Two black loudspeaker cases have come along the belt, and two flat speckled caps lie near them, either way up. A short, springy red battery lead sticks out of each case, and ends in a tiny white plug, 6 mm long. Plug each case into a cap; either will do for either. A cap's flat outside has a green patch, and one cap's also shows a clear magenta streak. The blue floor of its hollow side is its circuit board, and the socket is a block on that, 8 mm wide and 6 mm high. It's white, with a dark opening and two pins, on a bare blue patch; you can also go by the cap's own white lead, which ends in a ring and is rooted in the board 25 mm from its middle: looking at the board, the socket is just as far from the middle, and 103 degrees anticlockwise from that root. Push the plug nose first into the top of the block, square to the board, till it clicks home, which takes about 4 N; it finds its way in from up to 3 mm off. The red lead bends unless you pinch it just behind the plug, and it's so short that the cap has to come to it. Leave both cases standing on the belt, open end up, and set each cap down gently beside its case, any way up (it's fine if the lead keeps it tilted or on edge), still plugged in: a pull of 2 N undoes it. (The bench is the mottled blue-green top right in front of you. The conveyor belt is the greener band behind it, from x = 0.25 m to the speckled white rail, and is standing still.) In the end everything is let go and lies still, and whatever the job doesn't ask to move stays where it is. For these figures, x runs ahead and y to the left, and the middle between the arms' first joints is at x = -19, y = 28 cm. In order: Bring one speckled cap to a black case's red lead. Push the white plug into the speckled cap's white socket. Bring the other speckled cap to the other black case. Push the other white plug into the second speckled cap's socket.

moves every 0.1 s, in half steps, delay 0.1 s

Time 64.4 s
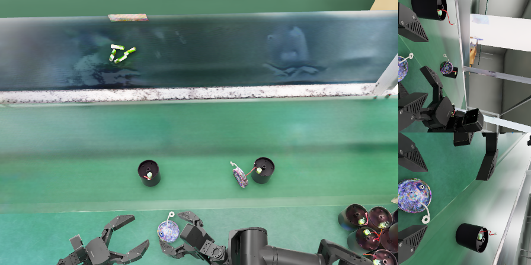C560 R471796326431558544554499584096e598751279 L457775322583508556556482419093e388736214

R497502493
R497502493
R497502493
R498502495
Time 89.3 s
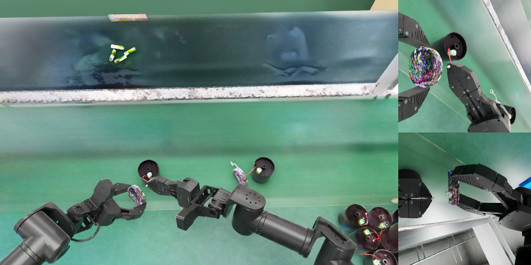C560 R456779359414536536489418556001e587747292 L449783350549571550569504427075e374715247

L509500511
L508502509
L508504508
L508502508
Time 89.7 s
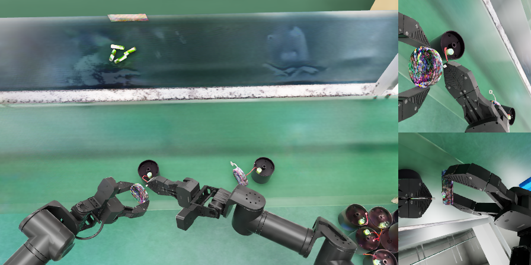C560 R456779359414536536489418556001e587747292 L451784351550571551569504427075e375720248

L506502508
L506502508
L504502505
L503500503
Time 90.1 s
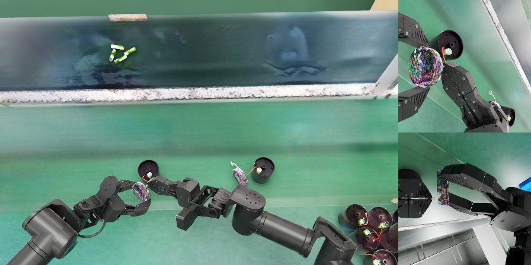C560 R456779359414536536489418556001e587747292 L452784353550571551569504427075e376723249

L504500505
L503502503
L503502503
L504502505
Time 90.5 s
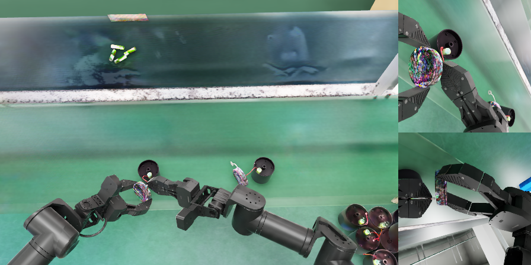C560 R456779359414536536489418556001e587747292 L452785353549571551569504427075e377724250

L503500503
L503500503
L503502503
L503502503
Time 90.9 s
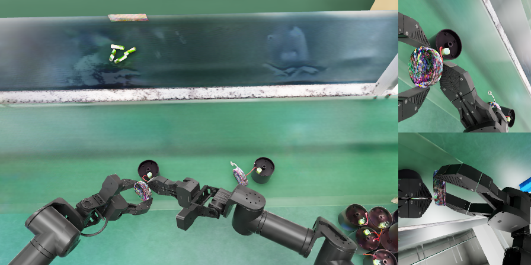C560 R456779360414536536489418556001e587747292 L453785354549571551569504427075e377725250

L504502505
R497498499 L504502505
R497498499 L505500502
L503502503
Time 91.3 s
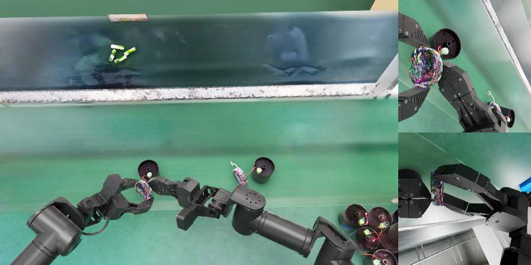C560 R456779359414536536489418556001e587747292 L453785354550571551569504427075e378727251

L504502505
L503502503
R497496499
R497496497
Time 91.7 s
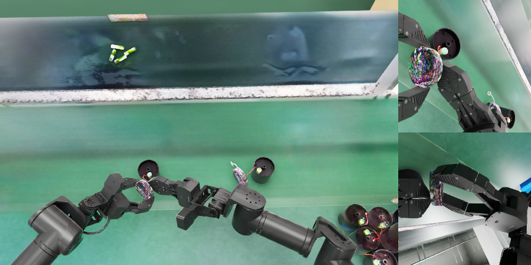C560 R456779360414536536489418556001e587747292 L454785355549571551569504427075e379727252

R497496497
R498498496
R498498496
R498498496
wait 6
R497498499500500500515
R497498499500500500515
R498500501500500500512
R498498501503500501505
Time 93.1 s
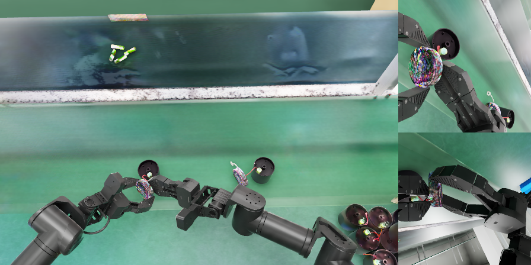C560 R456779359414536536489418556011e587747292 L454785355550570551569504427075e379728252

R499496503
R499496503
hold
R512494501 L500502496
R524492500 L498500495
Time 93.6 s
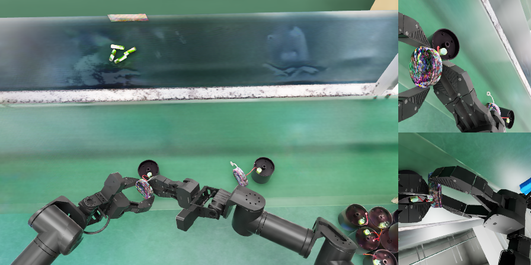C560 R456779359414536536489417555013e588747292 L454785355550570551569504427075e379727252

R527492501 L496502495
R530498504499502498507 L496498500
R536502508498504496506 L495496502
R537506510498504496505 L493494505
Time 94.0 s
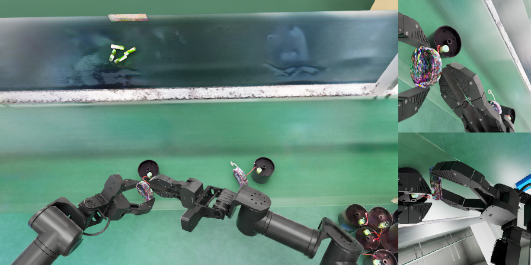C560 R459775358413533536490417554017e591746291 L454786354550571550568503427075e378727251

R530512509498504495500 L487500501507498497490
R526512510498504495500 L481508497513498490490
R522512510 L479520492509498492490
R525514511 L479524492508500492490
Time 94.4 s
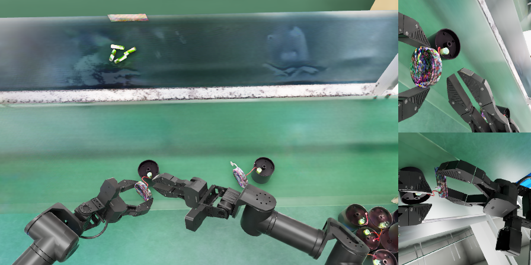C560 R462773358413534536490417555020e594745290 L452787353553565555569504428075e377725247

R522514510 L479518498510500493490
R522514510 L476522500508498494490
R522514510 L482518499508498492490
R522514510 L486516502508498492490
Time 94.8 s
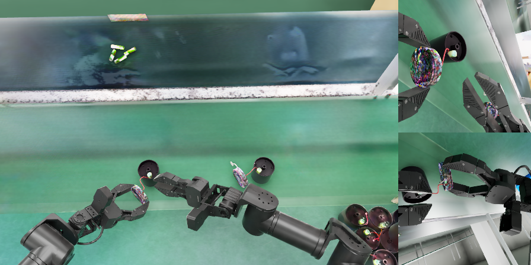C560 R463772358413534536490417555020e595744290 L449790353556559558569505428075e377725243

R520514511 L487514506507500495490
R520514511 L485512506507500495490
R520516511 L488510507507500495490
R517514510 L489512505505500496490
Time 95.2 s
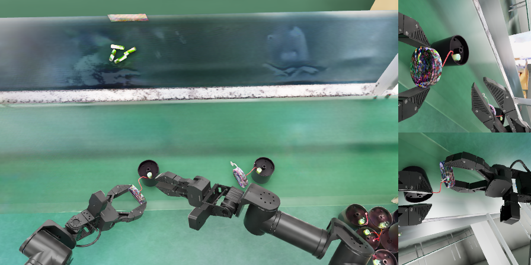C560 R464771358413534536490417555020e596744290 L447793354559553561569506428075e378728241

R517514510 L491510504505498496490
R517516510 L493502505
R518516512 L495504504504500498490
R518516512 L494504507505500496490
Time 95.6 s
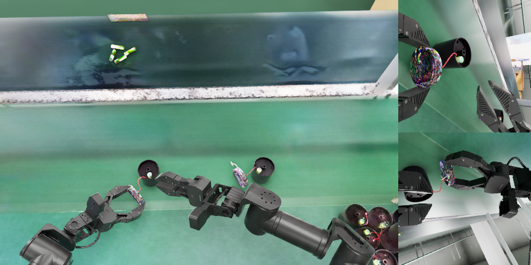C560 R464771358413534536490417555020e596744290 L446795354560549563570506429075e380732240

R518514512 L494506507505500496490
R518514512 L494504507505500498490
R518514512 L494502507
R518516512 L494502507503500497490
